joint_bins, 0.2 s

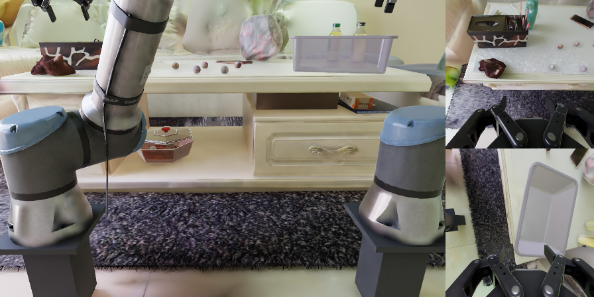R joints -89 -77 -91 -88 93 -83, 452 -462 184, 25 5 -97, 96 -11 24, 88. L joints -43 -54 -111 -86 69 42, 375 415 160, 46 -3 -89, 1 -100 4, 88. Camera -559 3 121, 94 0 -34, 0 -100 -1

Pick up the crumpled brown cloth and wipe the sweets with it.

124 122 133 126 130 103 255 128 128 128 128 128 128 255
